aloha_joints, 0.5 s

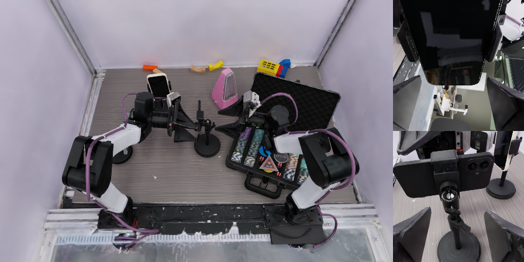R joints 17 94 33 73 -61 15, 300 -50 209, 18 98 10, 98 -17 -6, 70. L joints -17 91 47 18 74 -64, 253 50 213, -6 -99 -12, -1 -12 99, 86. Camera -175 18 965, 50 2 -87, -1 -100 -3
[-0.298, 1.593, 0.819, 0.312, 1.296, -1.122, 0.99, 0.298, 1.636, 0.581, 1.282, -1.070, 0.259, 0.81]

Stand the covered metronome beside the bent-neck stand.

[-0.274, 1.587, 0.817, 0.301, 1.301, -1.124, 1.00, 0.298, 1.636, 0.581, 1.282, -1.070, 0.259, 0.81]
